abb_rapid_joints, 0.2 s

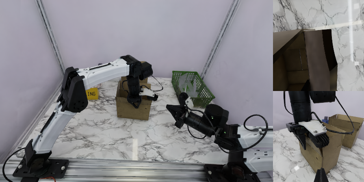R joints 57 57 13 38 8 0, 205 -133 204, 66 74 -9, 75 -66 3, 0. L joints -51 135 133 -83 8 45, 279 10 136, -3 -17 -99, -99 12 0, 23. Camera -207 31 640, 77 -2 -64, 1 -100 5
T_ROB_R: MoveAbsJ [56.8,57.4,13.3,38.4,8.2,-0.2], vmax, fine, tool0;
T_ROB_R: g_MoveTo 0.0;
T_ROB_L: MoveAbsJ [-51.4,134.7,133.5,-82.8,7.7,45.2], vmax, fine, tool0;
T_ROB_L: g_MoveTo 22.5;

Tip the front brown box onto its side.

T_ROB_R: MoveAbsJ [56.6,57.5,13.4,38.3,7.6,-0.4], vmax, fine, tool0;
T_ROB_L: MoveAbsJ [-51.4,135.4,133.8,-83.3,7.7,45.3], vmax, fine, tool0;
T_ROB_L: g_MoveTo 23.6;
